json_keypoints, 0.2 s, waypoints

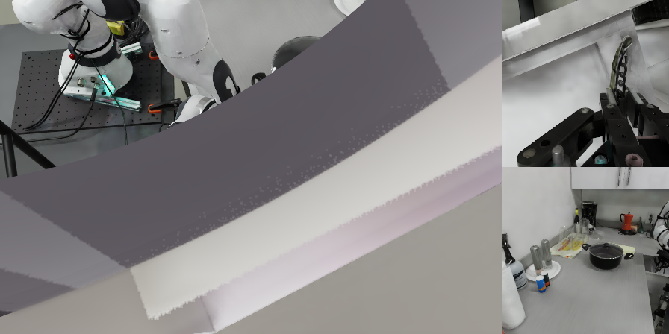R 293 -310 -50, 16 11 -98, 99 -2 16, 15. Camera 366 -777 1100, 4 38 -92, 100 -9 0
{"arm": {"points": [274.1, -323.2, 67.7, 275.6, -309.9, -52.9, 310.5, -310.6, -47.4]}}

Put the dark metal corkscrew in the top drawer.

{"arm": {"points": [270.3, -350.7, 11.2, 270.2, -342.4, -108.9, 290.8, -344.7, -107.3]}}
